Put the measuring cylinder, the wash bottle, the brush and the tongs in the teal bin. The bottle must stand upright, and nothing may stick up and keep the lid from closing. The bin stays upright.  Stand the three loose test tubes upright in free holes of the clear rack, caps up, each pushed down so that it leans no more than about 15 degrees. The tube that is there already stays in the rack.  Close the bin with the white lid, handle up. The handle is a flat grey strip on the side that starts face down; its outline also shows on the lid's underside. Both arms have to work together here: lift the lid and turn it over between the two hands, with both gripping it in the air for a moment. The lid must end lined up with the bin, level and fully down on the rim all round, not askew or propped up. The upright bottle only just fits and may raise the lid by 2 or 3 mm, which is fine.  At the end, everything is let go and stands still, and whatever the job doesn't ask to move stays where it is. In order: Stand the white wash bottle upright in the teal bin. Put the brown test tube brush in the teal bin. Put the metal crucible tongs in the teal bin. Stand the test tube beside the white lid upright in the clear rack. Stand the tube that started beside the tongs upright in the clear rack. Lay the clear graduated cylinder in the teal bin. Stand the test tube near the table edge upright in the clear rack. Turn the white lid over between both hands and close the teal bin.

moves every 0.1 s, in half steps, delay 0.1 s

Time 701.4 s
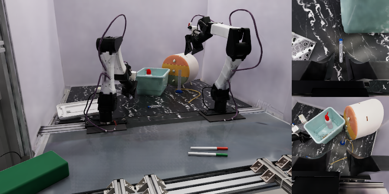C518 R568534603452549573584502555058 L476604591523559577596500471037

L502506498
L502506498
L502506498
L504506497
L504506497
L504506497
L502506498
L502506498
L502506498
L502504498
L502504498
L502504498
L504504497
L504504497
L502504498
L502504498
L502504498
L502504498
L502504498
L502504498
L502504498500502500462
L502504498500500500462
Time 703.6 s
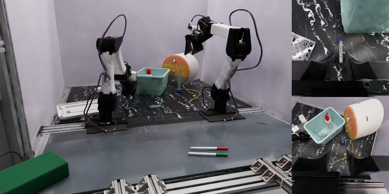C518 R568534603452549573584502555058 L476605591523559577596500471018

L502504498500500500475
L502504498498502500490
L500504498498500500490
L500504498498500500490
L502504498
L502504498
L502504498
L502504498
L500504498
L500504498
L500504498
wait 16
L500474500
L500444500
L491426479500490500490
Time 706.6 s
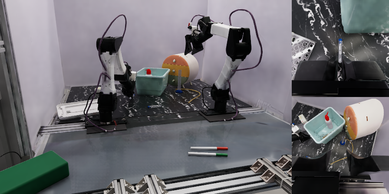C518 R568534603452549573584502555058 L476604591523562575596499471010

L484410460502482500490
L478424443508470499490
L473456425508462501490
L468496420504460501490
L462512421502462502490
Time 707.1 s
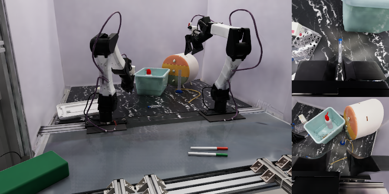C518 R568534603452549573584502555058 L473597578512563577599500485010

L463502439506464501490
L467490450512466500490
L472484462514470500490
L476486471512476500490
L479496483510482501490
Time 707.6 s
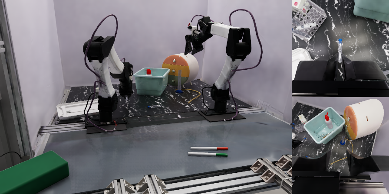C518 R568534603452549573584502555058 L469599567500563578600501499010

L485500494510486501490
L490504499510490501490
L493500505512492498490
L495498511514494498490
L498494514516494498490
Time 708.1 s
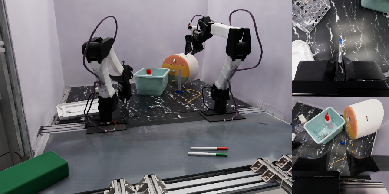C518 R568534603452549573584502555058 L468604564497565576600502502010

L498494516518494497490
L498492514516494498490
L497490510514496498490
L497488507510496501517
L497488507508496501517
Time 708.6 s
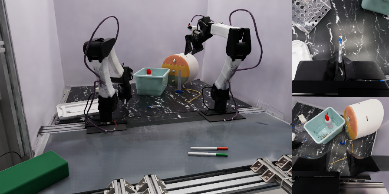C518 R568534603452549573584502555058 L468604565497562578600501503011

L497488507508496501516
L497488507508496501500
L497488507508496501500
L497486507510496501500
L497486507510496501500
L497486507510496501500
L497486507510496501500
L495486507510496501500
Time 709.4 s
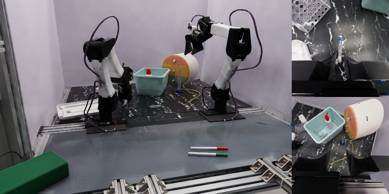C518 R568534603452549573584502555058 L468605565496563578600501504027

L497486508510496499500
L497484510510498499500
L499484510508498499500
L499484510508498499500
L499484510508498499500
L499484510508498499500
L501484510508498499500
L501484510508500499500
L501484510508500497500
